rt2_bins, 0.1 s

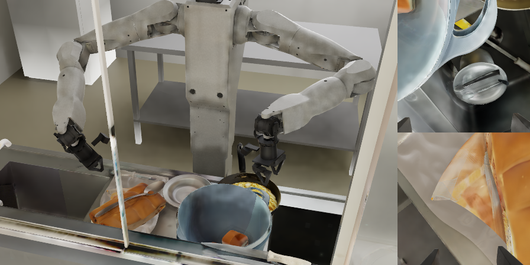R 546 -322 219, -37 26 -89, 58 81 -1, 40. L 536 338 309, 3 15 -99, -91 41 3, 69. Base. Head 0 56. Camera 1791 437 1342, -79 -23 -56, -27 96 0

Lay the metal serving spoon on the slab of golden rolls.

1 128 128 128 128 128 128 140 128 128 128 128 128 128 56 128 128 128 128 128
